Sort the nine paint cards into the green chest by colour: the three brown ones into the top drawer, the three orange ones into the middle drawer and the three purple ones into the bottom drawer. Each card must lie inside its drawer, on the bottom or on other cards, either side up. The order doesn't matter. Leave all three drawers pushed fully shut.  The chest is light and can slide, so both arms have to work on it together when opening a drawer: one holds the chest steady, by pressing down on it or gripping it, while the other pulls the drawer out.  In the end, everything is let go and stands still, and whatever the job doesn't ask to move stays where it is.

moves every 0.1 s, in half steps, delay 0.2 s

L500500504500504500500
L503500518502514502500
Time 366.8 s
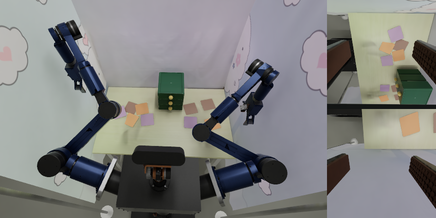C558 R611728379501600499507501600075 L395702419501600503505497600076

L508500532504526506500
L513502545504538508500
L517504557504550508500
L522508565504558508500
L530510568503564510500
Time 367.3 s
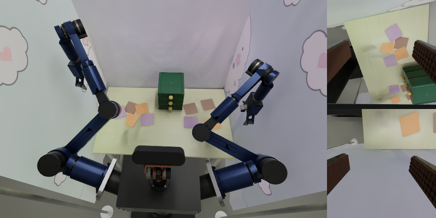C558 R611728379501600499507501600075 L398702426498600504530496595076

L536514572503570510500
L542518574503574510500
L550522569503574510500
L554528565500574508500
L557530561500574508500
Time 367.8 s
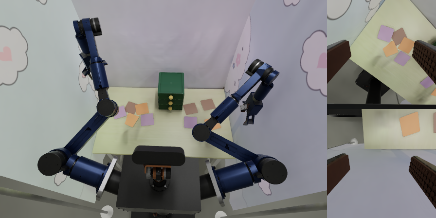C558 R611728379501600499507501600075 L408707445494599510584500555076

L559530553500570508500
L559532545498566506500
L552532537498560506500
L548528529500550504500
L541522522500540502500
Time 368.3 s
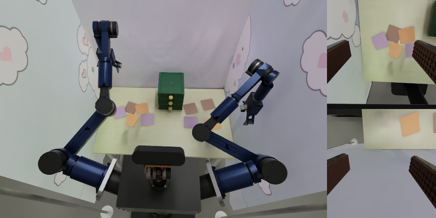C558 R611728379501600499507501600075 L423715459495599513599507489076

L529516516500530502500
L517508511500516502500
L506502506
L502498504
L502498504
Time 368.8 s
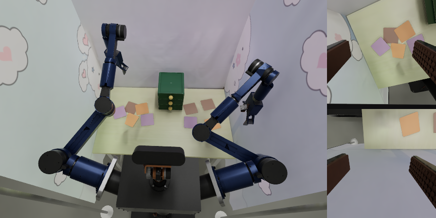C558 R611728379501600499507501600075 L431721462496599513592509461076

L502498504
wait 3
L500500504500502500500
L503502510502508502500
L507502520504518504500
L512504527504526506500
L514508535506532508500
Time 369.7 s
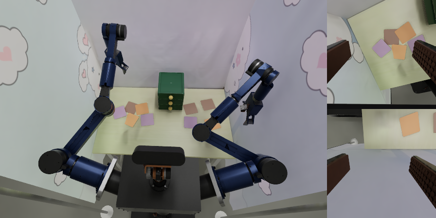C558 R611728379501600499507501600075 L432721465496599515589510456076

L518510543509538510500
L525510549509544510500
L531512550509552512500
L535514552511556515500
L543514552513558515500
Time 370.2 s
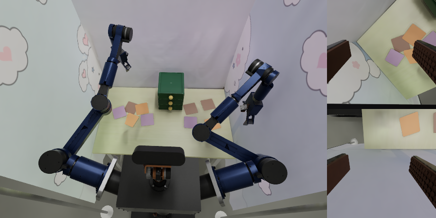C558 R611728379501600499507501600075 L438723476495597524566522428076

L549516549513562515500
L555520547513566517500
L560522541513568519500
L568522534513570519500
L574522526513570519500
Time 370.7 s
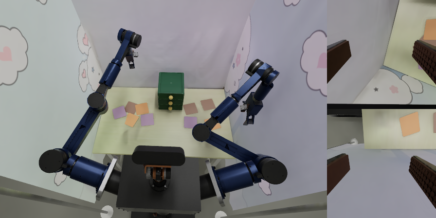C558 R611728379501600499507501600075 L451727490499592539508539408076

L575524518515570519500
L579524510517570517500
L578524498517568515500
L570522490517566517500
L577522482519564517500
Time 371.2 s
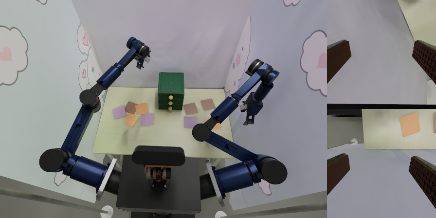C558 R611728379501600499507501600075 L473733496514586548442547433076

L575522474519562515500
L568520468517556511500
L564518462517552511500
L558516461517548509500
L552514461516544507500
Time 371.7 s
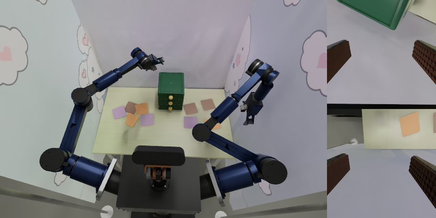C558 R611728379501600499507501600075 L493739490532581550411543488076

L544512461514538507500
L538510464510532505500
L528506470508524504500
L519504479508516502500
L511502487504510502500
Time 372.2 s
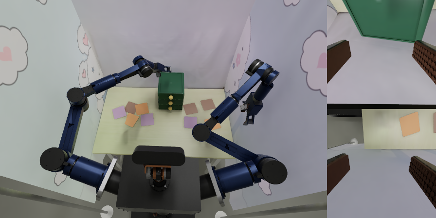C558 R611728379501600499507501600075 L506741480545576546411536527076

L502502494
hold
hold
hold
hold
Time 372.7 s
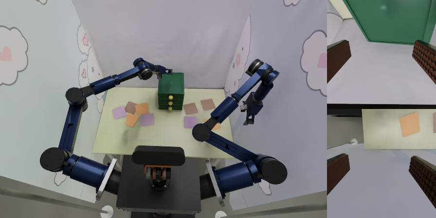C558 R611728379501600499507501600075 L508742477547576545412534533076

L508508496491494490500
L529526484472476468500
L545540479451458447500
L545538485441452439500
L536528496445454443500
L520518501464468464500
L504508500485490489500
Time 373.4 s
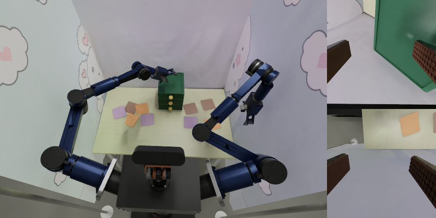C558 R611728379501600499507501600075 L518749473564568535432572486076

hold
hold
hold
hold
R500498502
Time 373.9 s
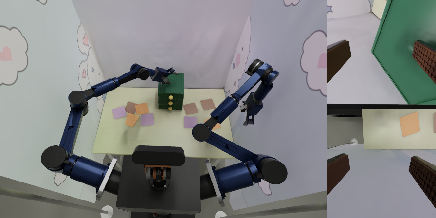C558 R611728379501600499507501600075 L520751474568565534442576471076

R498496506500492498500
R499490512502484498500
R497484520502480498500
R495480526502474496500
R494476532502466494500
R492470537502460494500
R490464541502456492500
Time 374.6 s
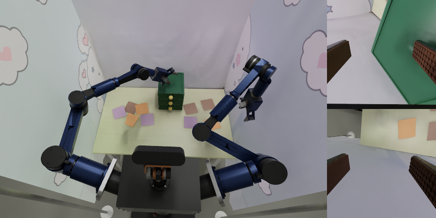C558 R610725384504600501487499599075 L520751474568565534442576471076

R488460545501452490500
R487456547501448490500
R483452549501446488500
R481448551501442486500
R479444551499438486500
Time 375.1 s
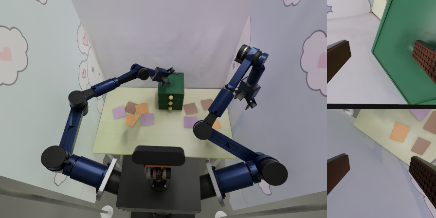C558 R606714396511599506443502582075 L520751474568565534442576471076

R475442551499438484500
R473438552499436482500
R469434550499434480500
R467432548499434478500
R465432546497434476500
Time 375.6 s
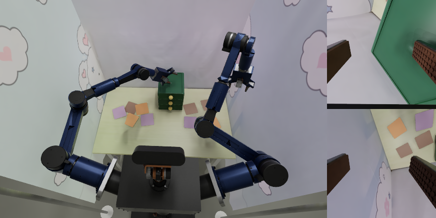C558 R600698410521597515407515533075 L520751474568565534442576471076

R462430542495434474500
R460430538494436472500
R458428536496436472500
R458428532494438472500
R455430527494442470500
